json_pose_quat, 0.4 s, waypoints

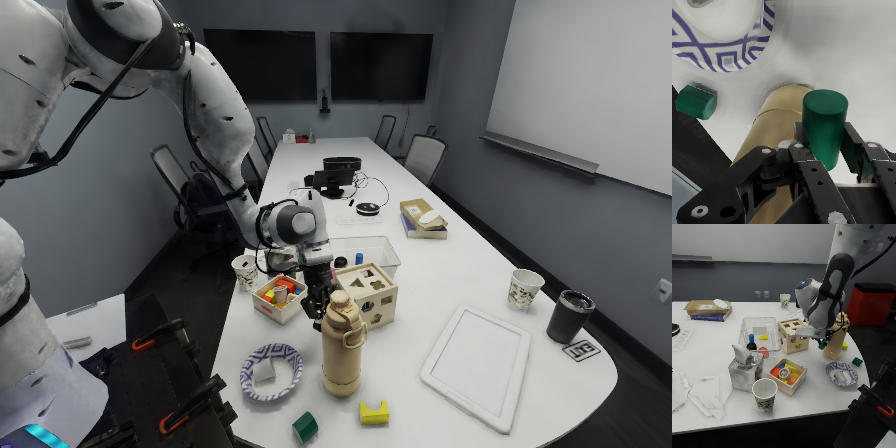R 482 -102 109, -17 -40 -90, 94 22 -28, 30. Camera 158 -478 657, 61 64 -46, 72 -69 0
{"arm": {"position": [0.482, -0.102, 0.109], "rotation": [0.052, 0.587, 0.779, -0.216], "gripper": 0.030}}

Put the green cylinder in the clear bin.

{"arm": {"position": [0.502, -0.093, 0.166], "rotation": [0.057, 0.608, 0.764, -0.206], "gripper": 0.000}}
